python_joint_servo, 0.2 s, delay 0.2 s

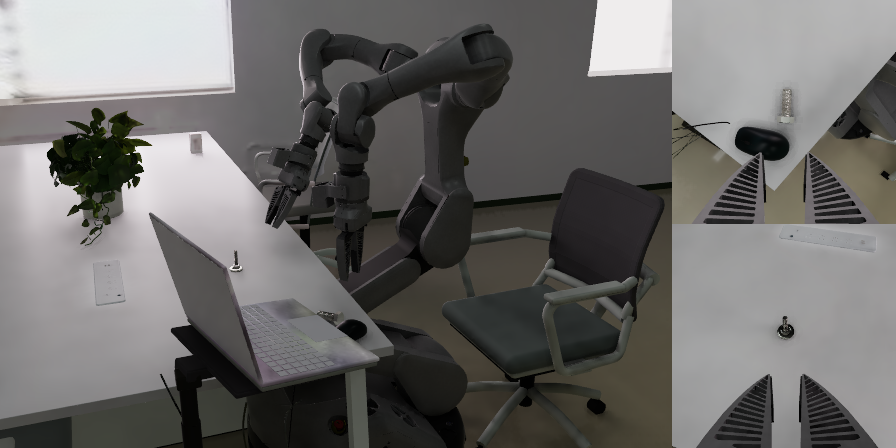R joints 31 -58 -139 -139 129 -7 -53, 472 -126 123, 48 13 -87, 25 -97 0, 32. L joints -57 58 155 -114 -80 62 -24, 414 343 152, 0 0 -100, -77 -64 0, 46. Camera 964 1745 817, -32 -88 -34, -94 34 0
right.servo_j([0.544, -1.021, -2.419, -2.426, 2.256, -0.126, -0.923])
right.gripper.move(0.032)
left.servo_j([-1.001, 1.005, 2.711, -1.986, -1.397, 1.074, -0.427])
left.gripper.move(0.046)

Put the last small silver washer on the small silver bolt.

finish()
